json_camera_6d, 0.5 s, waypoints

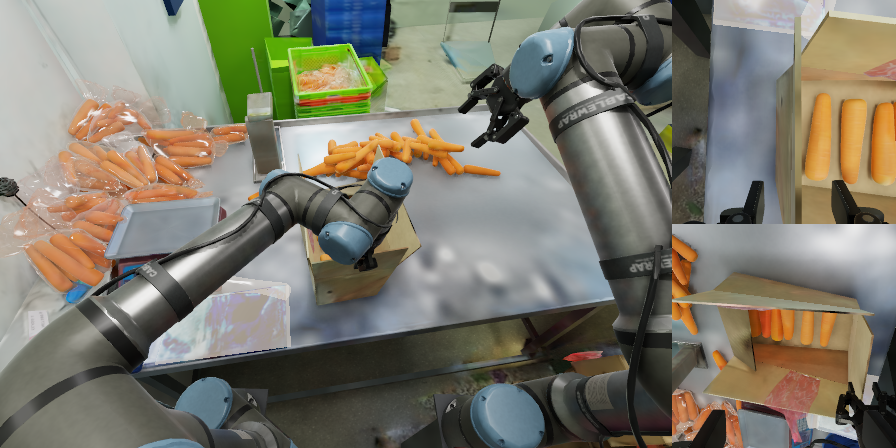R 273 -198 651, -44 43 79, 12 90 -42, 88. L 50 81 785, -16 52 84, -20 -85 48, 48. Camera 935, -1 -64 -77
{"right": {"position": [0.273, -0.198, 0.651], "rotation": [0.888, 0.093, 0.450, 0.119, 0.900, -0.420], "gripper": 0.088}, "left": {"position": [0.050, 0.081, 0.785], "rotation": [-0.966, 0.095, -0.241, -0.204, -0.851, 0.484], "gripper": 0.048}}

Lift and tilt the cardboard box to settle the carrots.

{"right": {"position": [0.273, -0.198, 0.651], "rotation": [0.888, 0.093, 0.450, 0.118, 0.900, -0.420], "gripper": 0.087}, "left": {"position": [0.050, 0.091, 0.799], "rotation": [-0.966, 0.095, -0.241, -0.205, -0.851, 0.484], "gripper": 0.007}}
